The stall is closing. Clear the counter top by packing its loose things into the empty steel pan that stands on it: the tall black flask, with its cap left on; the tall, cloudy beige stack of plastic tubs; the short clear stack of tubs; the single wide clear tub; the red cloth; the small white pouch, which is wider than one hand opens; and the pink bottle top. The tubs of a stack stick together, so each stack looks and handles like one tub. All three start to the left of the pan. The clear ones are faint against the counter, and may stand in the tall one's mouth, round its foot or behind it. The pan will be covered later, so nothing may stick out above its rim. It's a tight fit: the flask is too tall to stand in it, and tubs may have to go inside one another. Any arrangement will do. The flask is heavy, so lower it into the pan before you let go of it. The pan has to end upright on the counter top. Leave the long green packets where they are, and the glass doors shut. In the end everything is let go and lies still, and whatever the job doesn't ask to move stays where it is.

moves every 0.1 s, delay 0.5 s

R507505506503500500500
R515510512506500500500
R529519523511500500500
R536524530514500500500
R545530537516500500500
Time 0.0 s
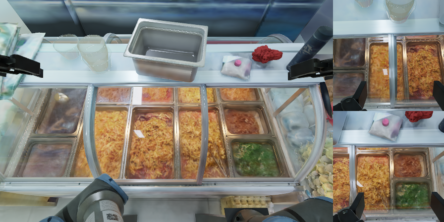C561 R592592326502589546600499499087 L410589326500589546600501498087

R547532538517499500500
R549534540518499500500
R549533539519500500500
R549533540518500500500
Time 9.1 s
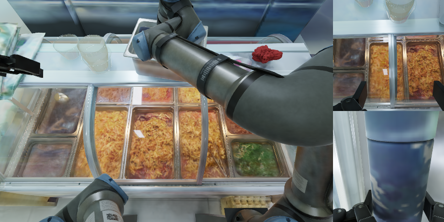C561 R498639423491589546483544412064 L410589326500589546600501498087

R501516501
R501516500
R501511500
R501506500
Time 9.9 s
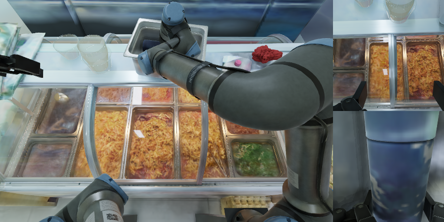C561 R499659428491589546483544412064 L410589326500589546600501498087

hold
hold
hold
hold
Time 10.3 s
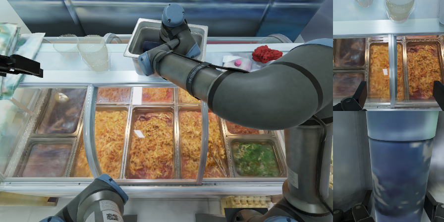C561 R499660428491588546483544412071 L410589326500589546600501498087

hold
hold
hold
hold
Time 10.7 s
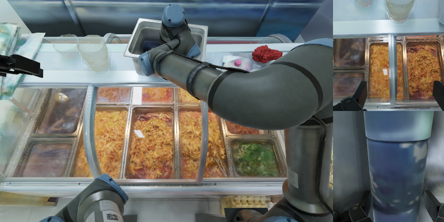C561 R499660428491588546483544412073 L410589326500589546600501498087

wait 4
R501490494
R502479488
R503463481
R503455478
R501446475
R499442474
R497436472
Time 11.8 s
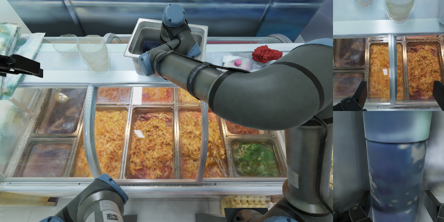C561 R500659427491589545483544412073 L410589326500589546600501498087

R496433472
R514446478500490497480
R534462485499480493480
R556481491498469488480
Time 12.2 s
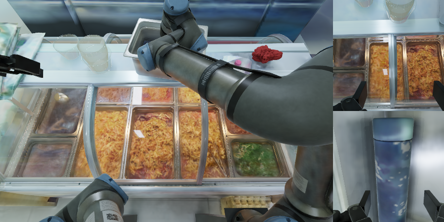C561 R500643419491589545483544412073 L410589326500589546600501498087

R562488493497466487500
R567495494497464486500
R567498494497464486500
R567503494498464486500
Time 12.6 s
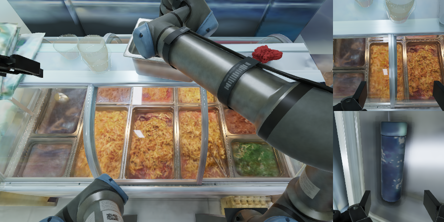C561 R503622410490589544491543410064 L410589326500589546600501498087

R568509494497464486500
R568517494497464487500
R569522494497464487500
R568528494497465487500
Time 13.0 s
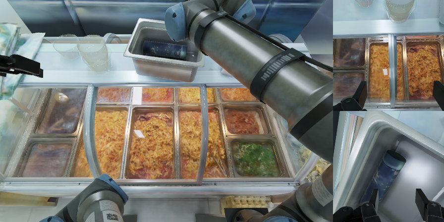C561 R526619407488593535536538415053 L410589326500589546600501498087

R567530494497466487500
R564531494497468487500
R562530495497469488500
R548523496498476490500
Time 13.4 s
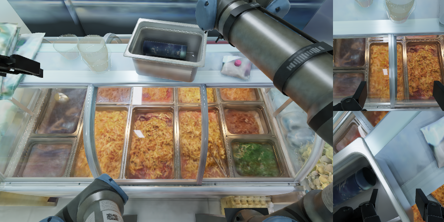C561 R551623405490596527577525441053 L410589326500589546600501498087

R537517498499481493500
R518508499500491496500
R508504500499496498500
hold
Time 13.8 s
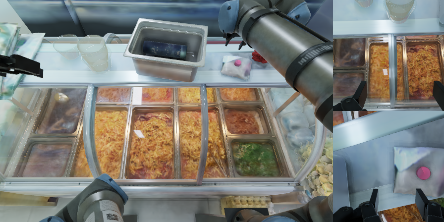C561 R575634403496598520597509479053 L410589326500589546600501498087

hold
hold
hold
hold
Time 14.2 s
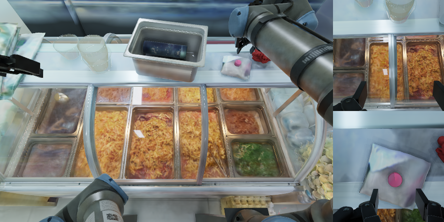C561 R587640402500598518600500499053 L410589326500589546600501498087

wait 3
R501510501
R501520503
R501532504
R501535504501500500500
R501532503
R501526503
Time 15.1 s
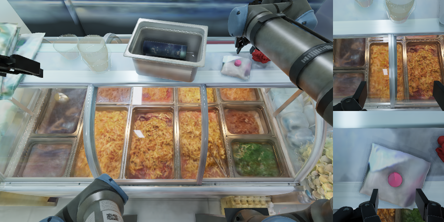C561 R587640402500599517600500500053 L410589326500589546600501498087

R501522503
R501522503
R502515501499500500460
R502507500499500500460
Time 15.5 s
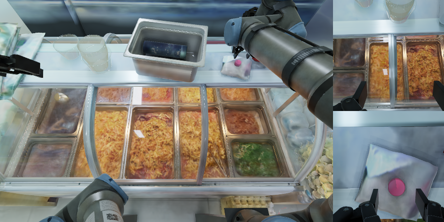C561 R587650404500598518600500500053 L410589326500589546600501498087

R501502499499500500460
R500501500500500501465
R500501499500500501473
R500501500500500500473
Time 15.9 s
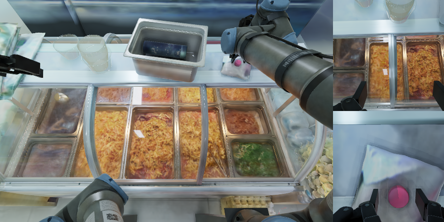C561 R587658405500598518600500500052 L410589326500589546600501498087

R501501499500500500473
hold
hold
hold
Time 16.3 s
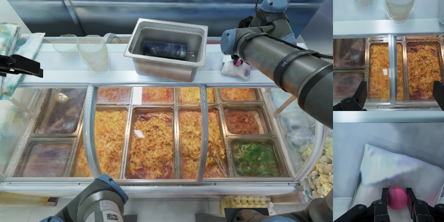C561 R587659405500598518600500500027 L410589326500589546600501498087

hold
hold
hold
hold
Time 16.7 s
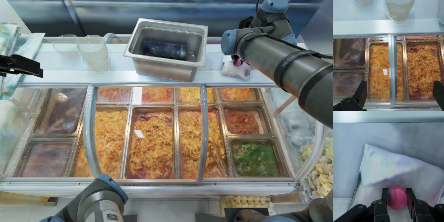C561 R587659405500598518600500500027 L410589326500589546600501498087

hold
R499488500
R499476500
R492458501
R485450501
R471442501
R464440501
R451447503501502499490
R444457505501504499490
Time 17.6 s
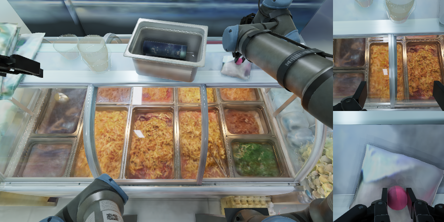C561 R587654405500598518600501500027 L410589326500589546600501498087

R435469506502505499490
R432473507502505500490
R429483506502505500490
R429488507501505500490
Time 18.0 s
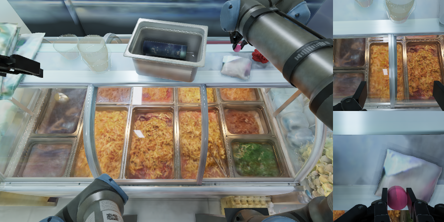C561 R577633405500598518600501499027 L410589326500589546600501498087

R428496506501505499490
R427499506501504499490
R427503505502504499490
R427505506502504500490
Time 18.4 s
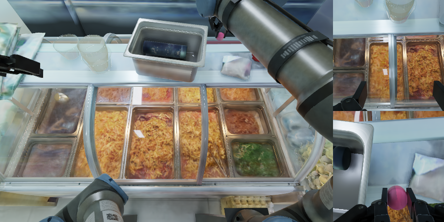C561 R553621407501598520600500493027 L410589326500589546600501498087

R430506505501504500490
R433506505501504500490
R448505504
R460504503
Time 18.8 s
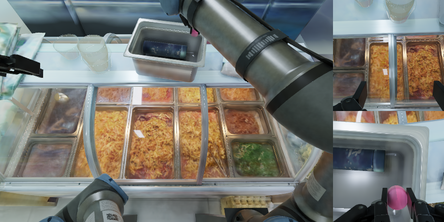C561 R527619409503598522599500488027 L410589326500589546600501498087

R480502502
R490502501
hold
hold
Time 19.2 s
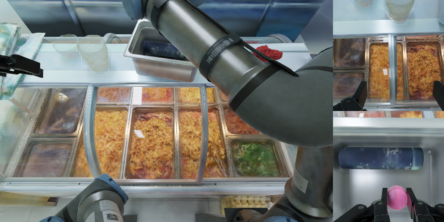C561 R502621411504597523598500483027 L410589326500589546600501498087

R499512501500501500490 L503504510499500500460
R499524501 L505508520498500501460
R500544501 L510515539496500501460
R500556501 L513519551495499501473
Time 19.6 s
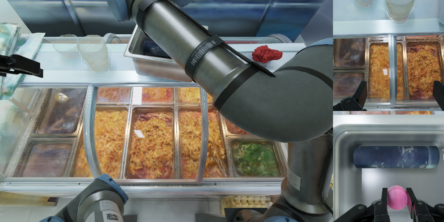C561 R495621411504597523598500482027 L410589326500589546600501498087

R500562501501500499490 L517524562494499501487
R500561502 L517525564494499502500
R500549502 L518526566494500502500
R500538502 L518525566494499502500
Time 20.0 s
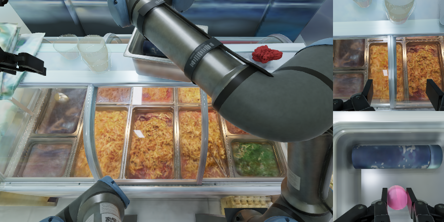C561 R494627412504597523598500481027 L411591331499589545600502498065

R501528502 L518526566493499502500
R501527502 L517526566493499502500
R501525503 L517526566493500502500
R501524503 L518526566494499502500
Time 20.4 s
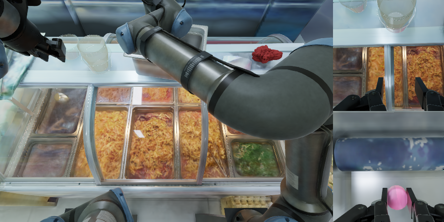C561 R494648412505597525598500481027 L417600353497592538600504499045

R501515502 L517525563494499502500
R501507500 L516525560494499501500
R501502500499501500514 L512519547495500501500
R500502500499501500514 L510515536496500501500
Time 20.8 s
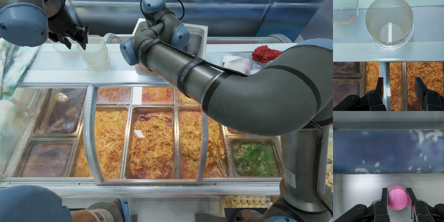C561 R494658413505597525598500481027 L423609377495595530600506499045

R500501500500500500514 L505507517
R500500500500500500508 L503504507
hold
hold
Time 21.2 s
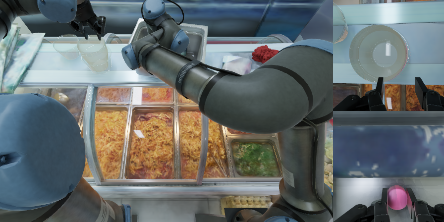C561 R495663414505597524598500481027 L429618400492597523600508500045

hold
hold
hold
hold
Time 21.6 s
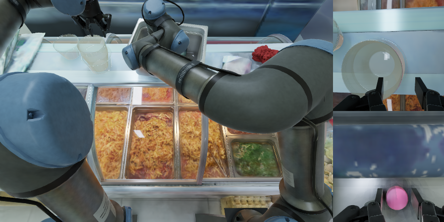C561 R495663414505597524598499481041 L431621407492598520600509499045

R499489498 L500510502
R499477497 L500520503
R499456495 L500527505
R499443495 L500528505
R499431496 L500525505
R499428497 L499524504
R504427494 L499522504
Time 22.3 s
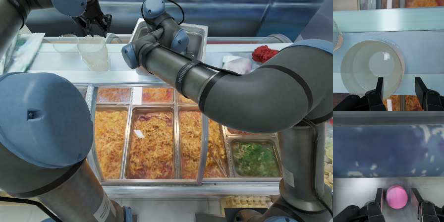C561 R495661413505597524598499481041 L431622407492597521600509499045

R510429490 L498522504
R530445479502498500520 L498514503
R546460471503496500520 L499507501
R559474463504495500520 L499502500500499500460
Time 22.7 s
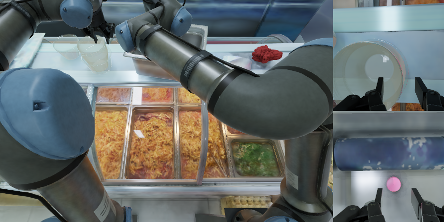C561 R495641412505597523598499481041 L431631409491597521600509499045

R559477463503496500506 L499502500500499500460
R560480462503496499500 L499501500500500500460
R559480462503496499500 L500501500500500500469
R559480462503496500500 L500501500500500500484
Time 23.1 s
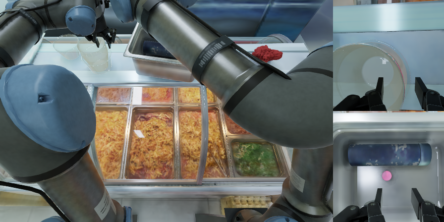C561 R501618407505597525598500482048 L431637410491597521600509499045

R560480462503496500500 L500501500500500500493
R559480462503496500500 L500501500500500500493
R559480462503496500500 L500501500500500500493
R559480462503496500500
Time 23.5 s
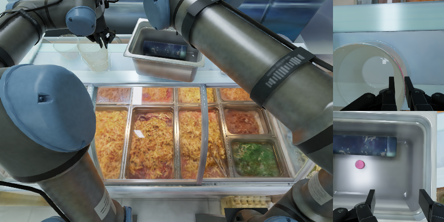C561 R522610393504596529599500487061 L431637410491597521600509500011

R559481462503496500500
R556482463503496499500
R554483465503497500500
R542487473502497500500
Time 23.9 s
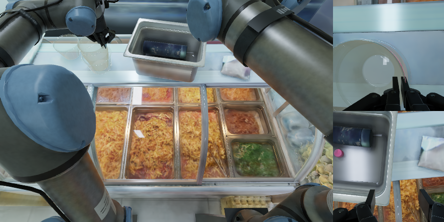C561 R544603379502595532600500493061 L431637410491597521600509500006

R532490479
R515495490
R507498495
hold
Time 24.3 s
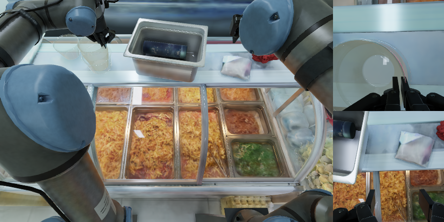C561 R565596366501593536600500497061 L431637410491597521600509500006

hold
L500488500
L500475500
L500458500
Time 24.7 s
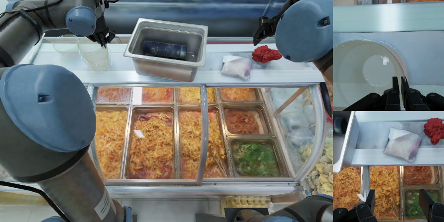C561 R575592359500593538600500499061 L431637410491597521600509500006

L500450500
L493450497
L486454494
L464467482
L448476473
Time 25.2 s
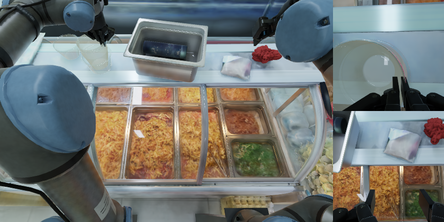C561 R575593359500593537600500500061 L431633410491598520600509500006

L433488468
L431491471
L428505481
L428514490
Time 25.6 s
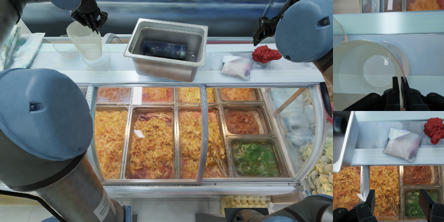C561 R575593359500593537600500500061 L427617408491598520600509500006

L431528503
L434535509
L442538513
L447536513
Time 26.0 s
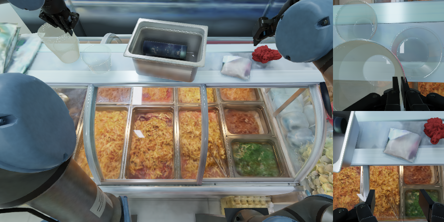C561 R575593359500593537600500500061 L404613398491598520600509500006

L467530510
L482526506
L496521502
L498520500
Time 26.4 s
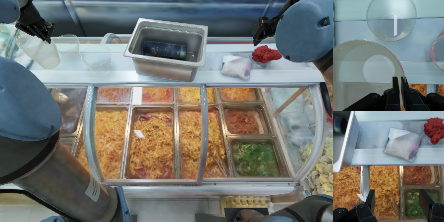C561 R575593359500593537600500500061 L379623398491597521600509500006

L499511500
L499505500
L499500501500500499514
L500499501500500499511
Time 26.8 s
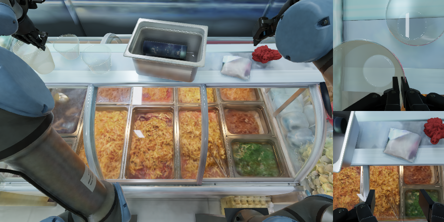C561 R575593359500593537600500500061 L367634401491597521600509500006

L500499501500500500511
hold
hold
hold
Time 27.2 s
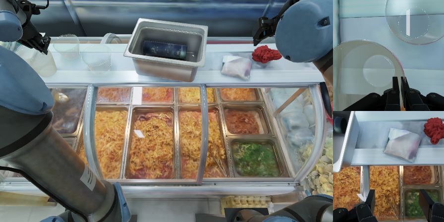C561 R575593359500593537600500500061 L367638401492597521600509500006

hold
hold
hold
hold
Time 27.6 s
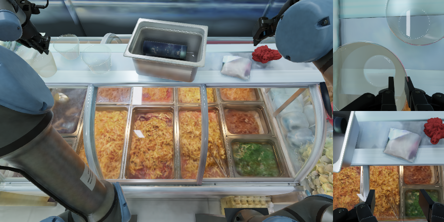C561 R575593359500593537600500500061 L367638401491597521600509500017

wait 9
L500488497
L501475495
L503459494
L504453495
L528476504503504493524
L552501514504508486524
L567523520505511481524
L564526520505511482512
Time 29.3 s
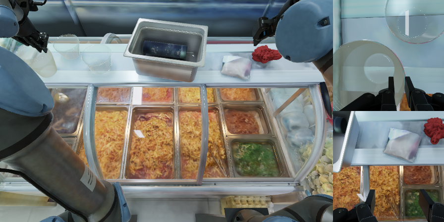C561 R575593359500593537600500500061 L368633400492598520600508500017

L550525515504508486500
L538519512503506490500
L519510506501503495500
L508505502
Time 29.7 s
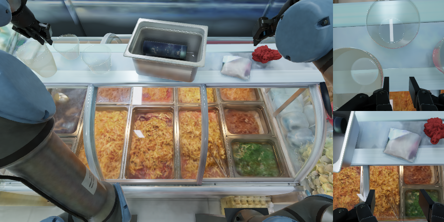C561 R575593359500593537600500500061 L380626403504597524600497494035

hold
hold
hold
L502511503
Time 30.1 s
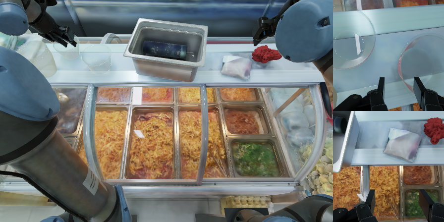C561 R575593359500593537600500500061 L397634408523594527597481483041

L505520506
L508529509
L508531510
L507529509
L506524507
L505520505
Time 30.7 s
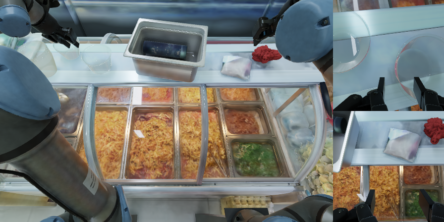C561 R575593359500593537600500500061 L399637409524593527597480483041

L505520505
L503513503500500501460
L501506502500500501460
L500501500500500500460
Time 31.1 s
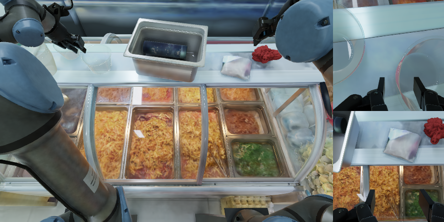C561 R575593359500593537600500500061 L401647412524593527597480483041

L500500500501500500473
L500500500501500500487
L499500500500500500492
L500499500500500500492
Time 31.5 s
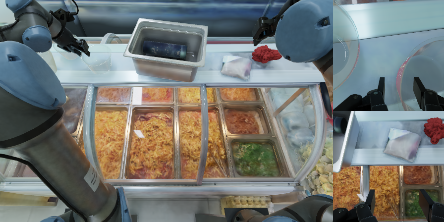C561 R575593359500593537600500500061 L403653413523593527597481483034

L500499500500500500492
hold
hold
hold
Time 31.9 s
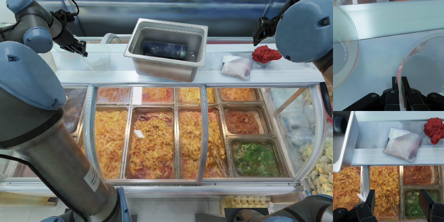C561 R575593359500593537600500500061 L403653414523593528597481482008

hold
hold
hold
hold
